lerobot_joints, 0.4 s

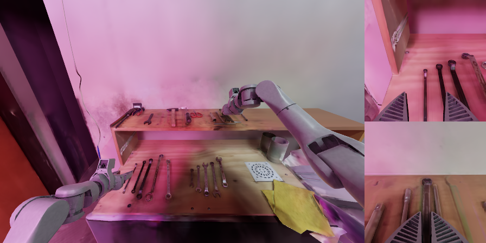R joints 10 -32 -31 -80 77 -60 -43, 856 -246 301, 84 -1 -54, -1 -100 0, 12. L joints 69 22 -17 -137 -36 63 10, 569 328 84, 84 0 -54, -1 -100 0, 59. Base. Camera 48 18 611, 91 1 -41, 1 -100 -1
{"right_j1.pos": 9.6, "right_j2.pos": -32.2, "right_j3.pos": -30.5, "right_j4.pos": -80.2, "right_j5.pos": 77.4, "right_j6.pos": -59.7, "right_j7.pos": -42.6, "right_grip.pos": 10, "left_j1.pos": 68.5, "left_j2.pos": 21.5, "left_j3.pos": -16.6, "left_j4.pos": -137.1, "left_j5.pos": -35.6, "left_j6.pos": 63.1, "left_j7.pos": 10.3, "left_grip.pos": 49, "forward.pos": 0.0, "left.pos": 0.0, "turn_left.pos": 0.0}

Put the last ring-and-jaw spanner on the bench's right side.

{"right_j1.pos": 10.5, "right_j2.pos": -32.2, "right_j3.pos": -29.9, "right_j4.pos": -80.2, "right_j5.pos": 78.9, "right_j6.pos": -61.2, "right_j7.pos": -43.8, "right_grip.pos": 0, "left_j1.pos": 68.5, "left_j2.pos": 21.5, "left_j3.pos": -16.6, "left_j4.pos": -137.1, "left_j5.pos": -35.6, "left_j6.pos": 63.1, "left_j7.pos": 10.3, "left_grip.pos": 50, "forward.pos": 0.0, "left.pos": 0.0, "turn_left.pos": 0.0}
